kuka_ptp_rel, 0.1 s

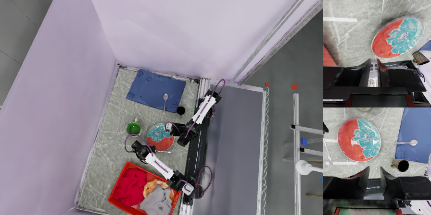R joints 67 88 81 -72 38 57, 189 -80 184, 63 -12 -77, 4 -98 19, 34. L joints -27 118 102 -73 11 -32, 305 87 106, -5 -18 -98, 8 -98 18, 21. Camera 238 148 1460, 6 -27 -96, -98 -20 0

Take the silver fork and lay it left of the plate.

R: PTP_REL {A1 -2.52, A2 -1.77, A3 -1.39, A4 -0.24, A5 -2.44, A6 -0.56}
R: GRIP(34.5)
L: PTP_REL {A1 0.58, A2 2.48, A3 0.87, A4 0.30, A5 -1.02, A6 1.21}
L: GRIP(0.0)
